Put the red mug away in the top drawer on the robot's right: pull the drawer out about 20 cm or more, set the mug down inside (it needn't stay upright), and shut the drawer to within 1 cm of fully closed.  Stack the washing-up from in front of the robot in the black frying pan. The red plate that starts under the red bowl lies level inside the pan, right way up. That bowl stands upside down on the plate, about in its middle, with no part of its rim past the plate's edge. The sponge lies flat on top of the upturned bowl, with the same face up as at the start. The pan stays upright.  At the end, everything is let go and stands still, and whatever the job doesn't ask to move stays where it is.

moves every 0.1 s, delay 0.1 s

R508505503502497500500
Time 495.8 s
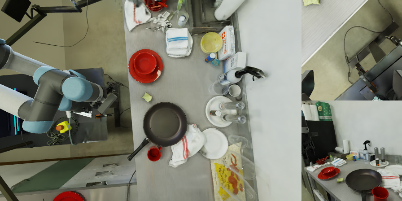C587 R444682264503600500435503424085

R528518511506490500500
R555538525512479500500
R575559540517470499500
R583576555521464497500
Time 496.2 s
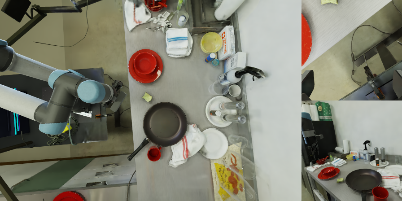C587 R457690269503599510449511415085

R578588565523462496500
R566592571524463495500
R549588569522468495500
R531573559518475495500
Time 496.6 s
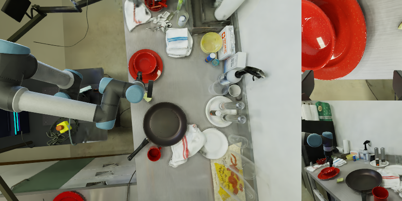C587 R485720291498592538492538408085

R516549539511484497500
R504524518505493499500
R499508505
R497502502
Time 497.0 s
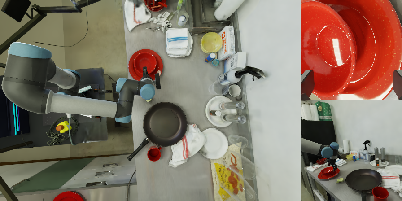C587 R491736304494587549511550414085

R498502501
R498502501
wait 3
R502505503500500500486
R504510505500500500486
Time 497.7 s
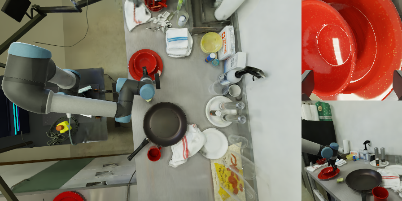C587 R491736304494587549511550414084

R505514507500500500475
R504514507500500500487
R503514508500500500478
R502514508500500500489
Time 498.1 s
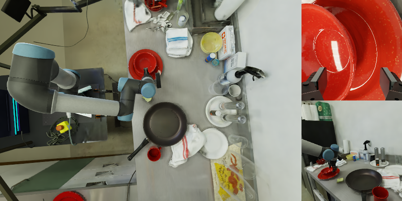C587 R493741306494587549511550414057

R500515508500500501480
R499515508500500501489
R499513507500500500489
R499510506
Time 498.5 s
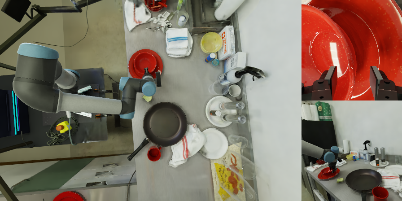C587 R493746309494587549511550414036

R500506503500500500464
R500503502500500501465
R500501500500500501468
R500500500500500500484
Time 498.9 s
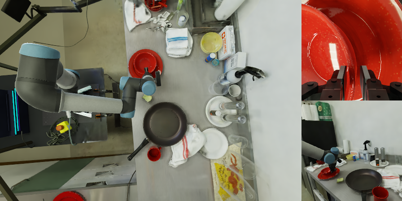C587 R493748310494587549511550414012

R500500500500500500493
R500500500500500500493
R500500500500500500493
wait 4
R500487500494500499493
R500474500487500498493
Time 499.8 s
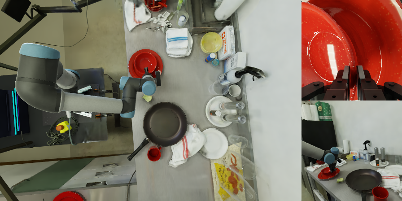C587 R493747310494587549511549414007

R500468502481500497493
R500471503480500497493
R501474505479500497493
R501473505479500496493
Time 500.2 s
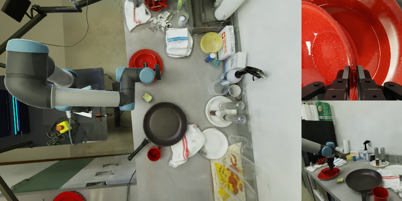C587 R492738311496596528512529405007

R501474506479500496493
R500475505479500496493
R501478506479500496493
R501481506479500496493
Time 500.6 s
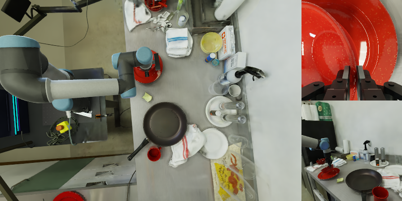C587 R492730312499600502512502401007

R501484506480500497493
R500485506479500497493
R500486507479500497493
R500487507479500496493
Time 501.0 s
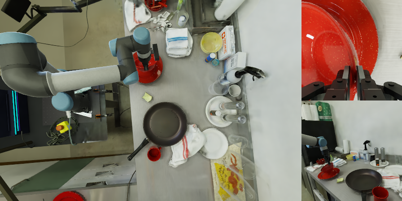C587 R492724314503597475512475404007

R501488507480500497493
R501488507479500497493
R501488508479500497493
R500489508479500496493
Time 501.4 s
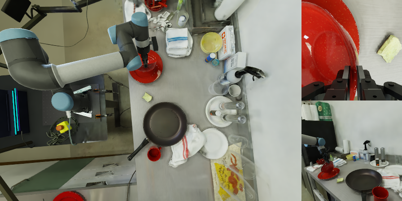C587 R492720316506587450511450414007

R500490508480500496493
R500490509479500497493
R500490509479500497493
R500491509479500497493
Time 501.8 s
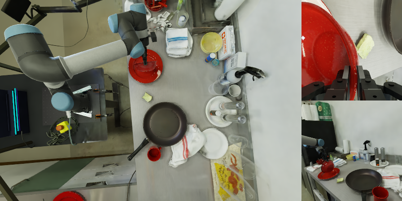C587 R492716319508570429509429431007

R500491509479500496493
R500491509479500496493
R501494507487500497493
R501498503495500499493
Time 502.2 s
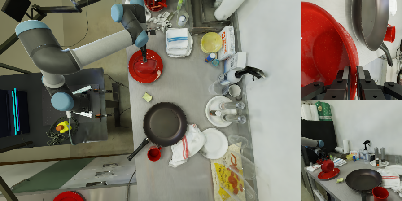C587 R491713322511549413506413452007

hold
hold
hold
R500504501495500499493
R500508502490500498493
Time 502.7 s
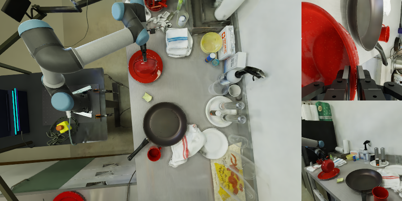C587 R491713322511546412506411454007

R500512503486500498493
R500512503486500498493
R499512503486500498493
R499511503486499498493
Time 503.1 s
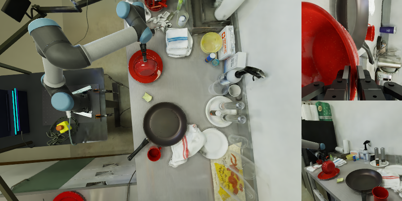C587 R491717323511531406504405469007

R499512503486499498493
R499512503486500498493
R499512504486500497493
R499512504486500497493
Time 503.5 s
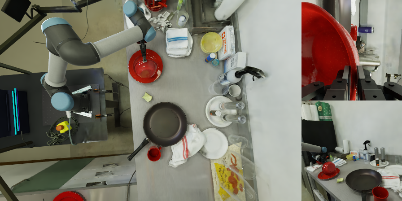C587 R491721324512514402502401487007

R499511503491499498493
R500509501497500500493
R500505501
R500503501
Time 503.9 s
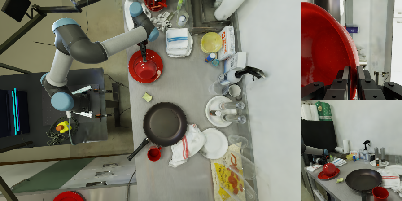C587 R490725324513504401501400496007

R499501503506500501493
R499500506512500501493
R498500509516500502514
R498500510517500502500
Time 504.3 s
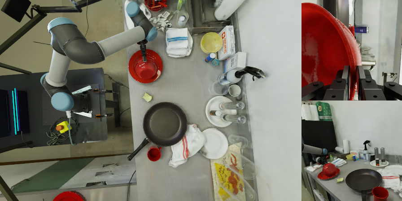C587 R491725326512513402502401487008

R497503512517500503515
R497505513517500503506
R497508514516500503515
R498508513516500502513
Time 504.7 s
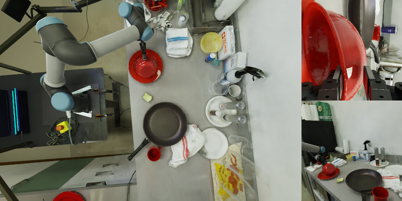C587 R490727330511534407504406466023

R498510510514500502524
R498511506512500501512
R499513504510500501522
R499513503510500501512
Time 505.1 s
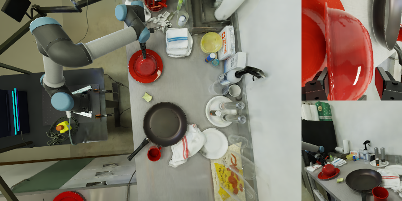C587 R490732334511550414506413451049

R499514502508500501518
R499514500507500501508
R500514499505500501511
R500513499504500501505
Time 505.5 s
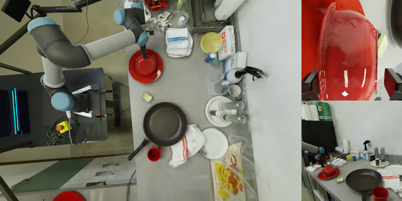C587 R489738335510558419507418443068

R500513499503500500509
R500514498503500500505
R500516498504500501510
R500516498504500501506
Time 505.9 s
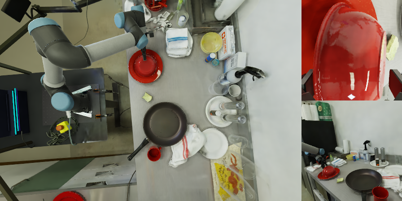C587 R490743335510561422508421439077

R499508504503500501507
R498501509
R497488521501501500483
R496481530500501500481
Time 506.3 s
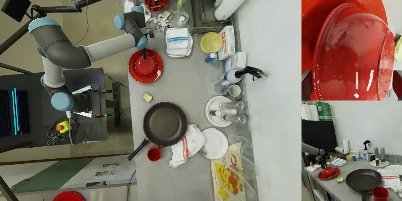C587 R489744337510564424508423436083

R495474540500500500460
R493473543500500500468
R495482529500500500472
R498493513500500500488
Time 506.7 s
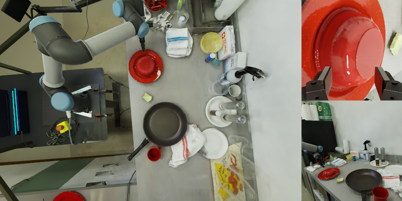C587 R488736350510564424508423436041

hold
hold
hold
hold
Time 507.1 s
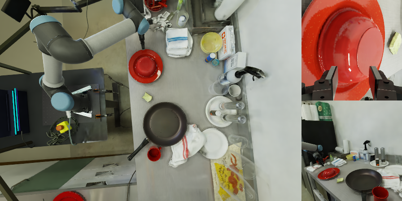C587 R488735352510564424508423436035

R499511506497500500500
R497533520490501499500
R495553531484500498500
R495551529485500497500
R497528515492499498500
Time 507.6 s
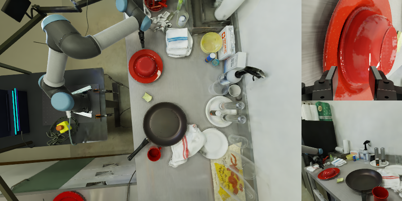C587 R486747359510554416507416447035

R499508505
hold
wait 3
R500501495
R500503490
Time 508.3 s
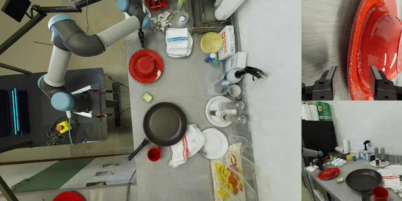C587 R486752361511550414506413451035

R501504486
R502503486
R502501485
R502500484
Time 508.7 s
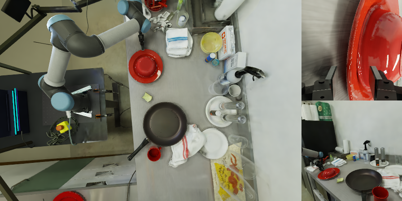C587 R486754357511550414506413451035

R503498486
R503498489
R502497494500500500465
R501497496500500500465
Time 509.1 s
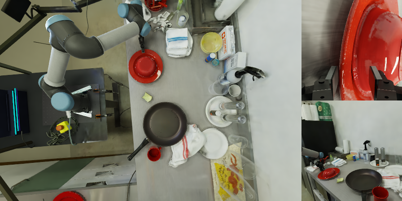C587 R486754353511550414506413451034

R501497498501500500468
R501497498501501500484
R501498498500501500493
R501498498500501500493
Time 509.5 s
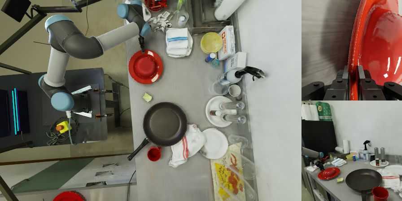C587 R486754353511550414506413451007

R501500499500500500493
hold
hold
hold
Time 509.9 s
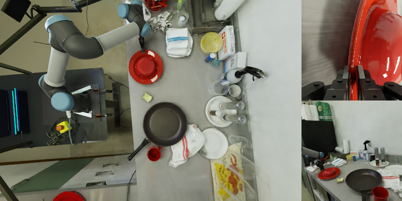C587 R487753352511550414506413451007

hold
R500486499492500499493
R500473498484501498493
R505457489485508498494
R509452480491514499500
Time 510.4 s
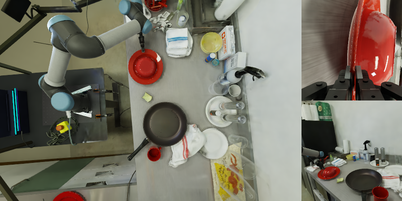C587 R487747351510539409504408461003

R513447470498520500500
R514447468500521500500
R510467478501514500497
R505487491500506500497
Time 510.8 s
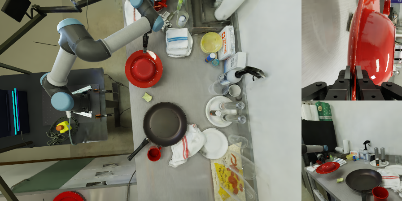C587 R491728341489536407495407464003

hold
hold
hold
hold
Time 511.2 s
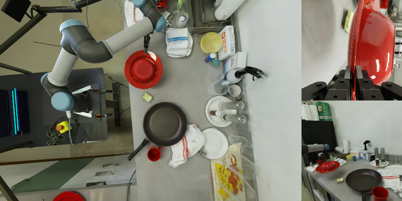C587 R492727340486536408495407465003

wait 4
R509501490
R534504462501503500497
R566508420502506500497
R588510378503510500497
R560507409502507500497
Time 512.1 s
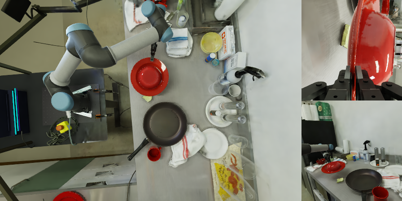C587 R506729322482537409493407464003

R556505393501508500497
R553504373500508500497
R545503386500507500496
R530501395500507500496
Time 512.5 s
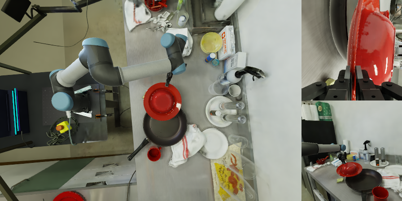C587 R528732279472538412489408463004

R520499404499507500496
R519497402499507500496
R507498454
R501499488
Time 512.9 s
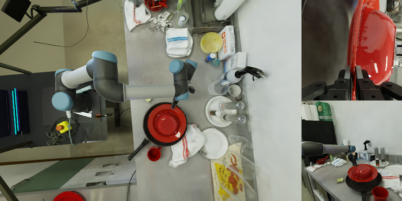C587 R535732247466537414486407465004

hold
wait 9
R499505500502500499496
R498511501505500498496
R497516501507500497497
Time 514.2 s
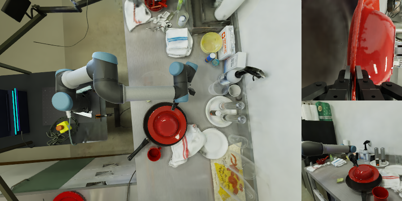C587 R535733245466539414486408464003

R497516501507500497497
R497516501506500498497
R497515501506500498497
R497513500507500498497
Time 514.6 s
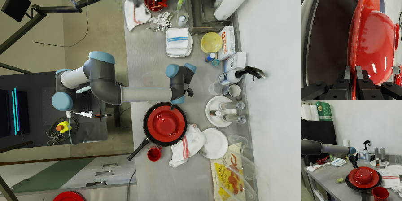C587 R534739246467547418483412457003

R498512499508500497497
R498508498510500496514
R499505497511500496509
R498503498512500496517
